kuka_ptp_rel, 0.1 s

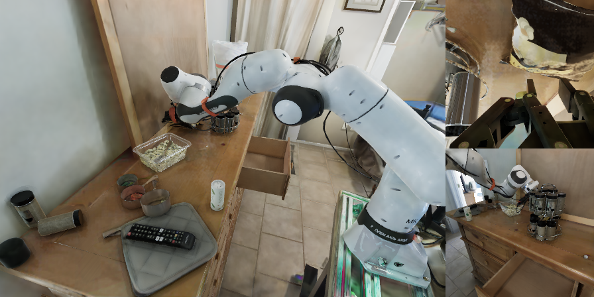R joints 3 59 -17 -57 -32 128 84, 837 -218 67, 22 -63 -74, 94 34 -1, 31. Camera 238 597 515, 38 -76 -54, -88 -48 5

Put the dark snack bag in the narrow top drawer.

PTP_REL {A1 -0.28, A2 0.65, A3 0.08, A4 0.53, A5 0.20, A6 0.21, A7 -0.10}
GRIP(31.6)
